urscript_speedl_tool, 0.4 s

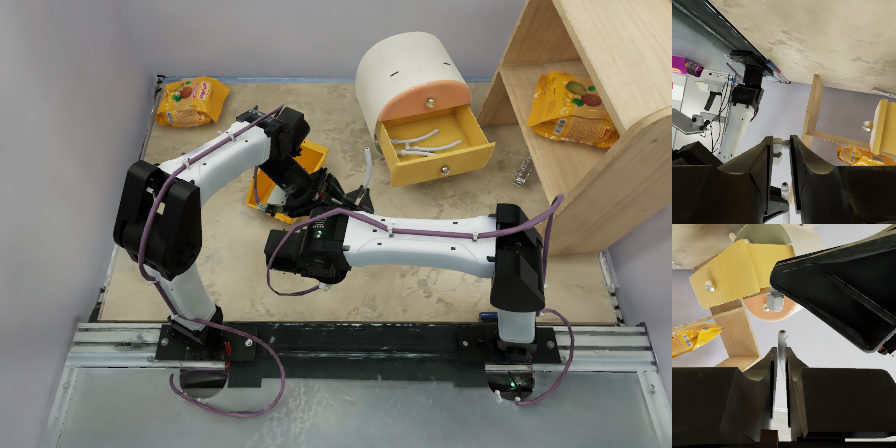R 37 644 389, 21 55 81, -88 -25 40, 7. L 8 710 391, 62 71 -33, 27 21 94, 19. Camera 879, -1 89 46, 100 1 0

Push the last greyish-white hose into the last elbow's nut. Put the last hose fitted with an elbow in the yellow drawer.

speedl(in_tool([-0.001, 0.001, 0.000, 0.00, -0.01, 0.02]), a=5) # right
rq_move(255) # right
speedl(in_tool([0.000, 0.001, 0.000, 0.00, 0.00, 0.00]), a=5) # left
rq_move(255) # left
